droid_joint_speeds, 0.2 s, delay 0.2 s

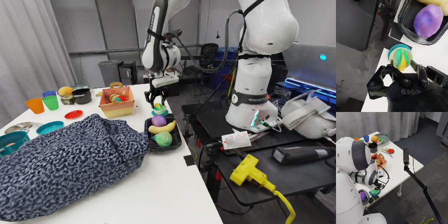R joints -22 18 -14 -149 18 166 15, 332 -275 52, 0 -1 -100, 93 38 0, 64. Camera 412 474 418, -16 -86 -48, -98 20 -3

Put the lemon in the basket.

[-0.05, 0.00, 0.05, 0.01, 0.05, -0.02, -0.06, 0.74]
